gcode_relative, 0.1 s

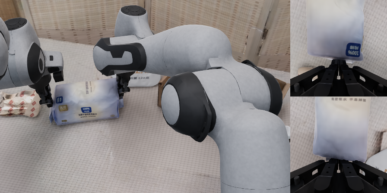R 614 134 72, -6 15 -99, 92 38 0, 1. L 526 351 75, 3 -7 -100, -93 -38 0, 2. Camera -149 -91 991, 63 12 -77, 18 -98 0

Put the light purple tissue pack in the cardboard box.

T1 G91 G1 X0.4 Y-0.2 Z10.3 A0.0 B0.0 C0.0 S0.2
T2 G91 G1 X-0.2 Y-0.3 Z10.4 A0.0 B0.0 C0.0 S0.0
